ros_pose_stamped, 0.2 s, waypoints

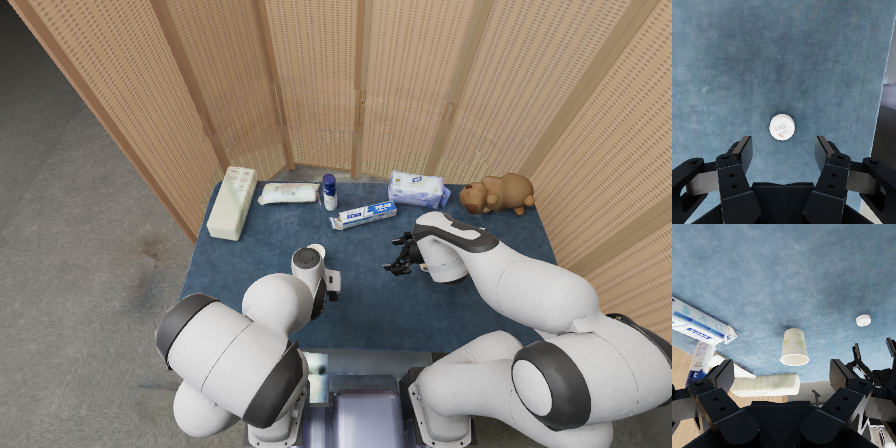R 370 -111 207, 28 64 -72, -92 39 -2, 85. L 260 136 84, 1 2 -100, -100 -1 -1, 56. Camera -128 38 1174, 54 2 -84, 0 -100 -2
right_pose: {position: {x: 0.3696, y: -0.1109, z: 0.2072}, orientation: {x: -0.516, y: 0.770, z: 0.202, w: 0.316}}
right_gripper: {position: 0.0850}
left_pose: {position: {x: 0.2597, y: 0.1360, z: 0.0842}, orientation: {x: -0.709, y: 0.705, z: 0.003, w: 0.008}}
left_gripper: {position: 0.0558}

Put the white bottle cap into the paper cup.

right_pose: {position: {x: 0.3797, y: -0.0944, z: 0.1871}, orientation: {x: -0.493, y: 0.769, z: 0.219, w: 0.342}}
left_pose: {position: {x: 0.2613, y: 0.1346, z: 0.0818}, orientation: {x: -0.709, y: 0.705, z: 0.001, w: 0.002}}
left_gripper: {position: 0.0564}
